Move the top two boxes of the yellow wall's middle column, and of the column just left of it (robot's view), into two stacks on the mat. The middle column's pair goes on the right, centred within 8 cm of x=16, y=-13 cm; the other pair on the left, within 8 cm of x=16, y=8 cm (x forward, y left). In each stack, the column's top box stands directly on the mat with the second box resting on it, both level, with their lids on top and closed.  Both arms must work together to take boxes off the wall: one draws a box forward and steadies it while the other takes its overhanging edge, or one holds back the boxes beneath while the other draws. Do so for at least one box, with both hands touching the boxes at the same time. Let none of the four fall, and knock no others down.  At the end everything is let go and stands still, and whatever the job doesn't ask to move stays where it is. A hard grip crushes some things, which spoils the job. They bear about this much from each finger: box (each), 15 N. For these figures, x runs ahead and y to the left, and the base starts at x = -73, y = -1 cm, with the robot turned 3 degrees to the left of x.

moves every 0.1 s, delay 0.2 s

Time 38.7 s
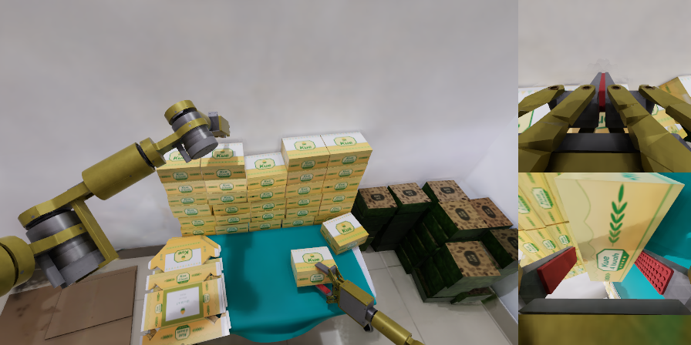C544 R548723346441535573506592460080e623645226 L467629425509567573599488498000e405596314 E500545

R500506499
R500507498
R500506499
R501504495
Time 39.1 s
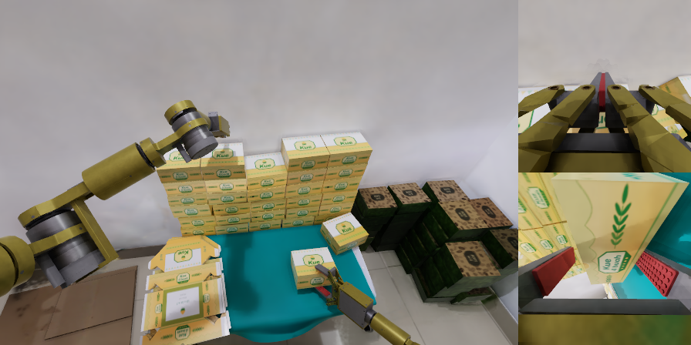C544 R548726345441535573506592460082e622645226 L467629425509567573599488498000e405596314 E500545

R502501490
R502501488
R501501488
R501501488
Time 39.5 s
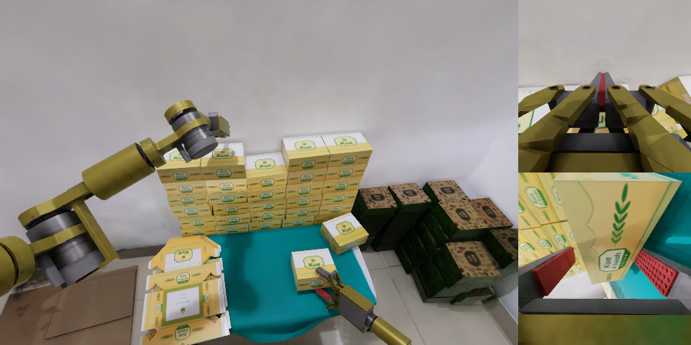C544 R548727343441535573505591460082e621645225 L467629425509567573599488498000e405596314 E500545

R502501488
R501495492
R500489496
R500487497
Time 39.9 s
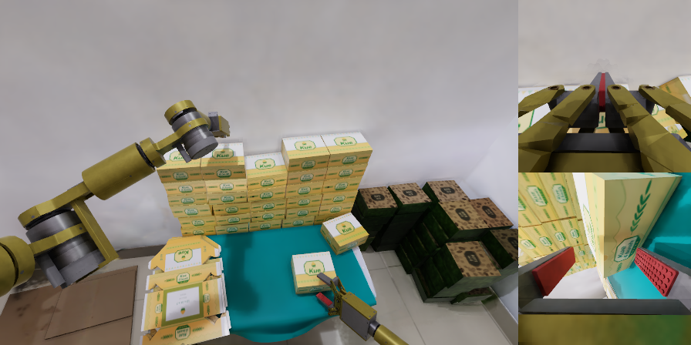C544 R548726338441535573505592460082e622644221 L467629425509567573599488498000e405596314 E500545

R501488497
R501488497
R500487498
R500487498
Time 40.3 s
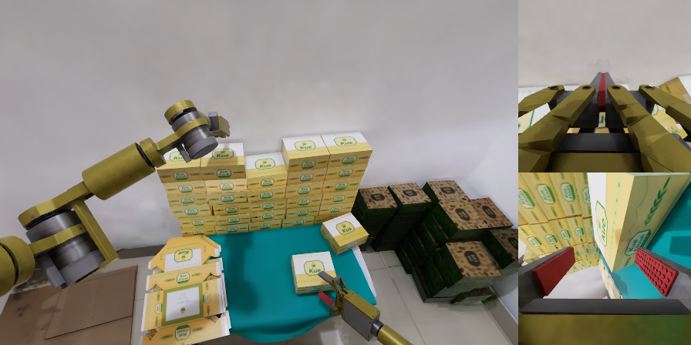C544 R548720337441535573505592460082e624643216 L467629425509567573599488498000e405596314 E500545

R500488497
R501488497
R501487497
R500487497
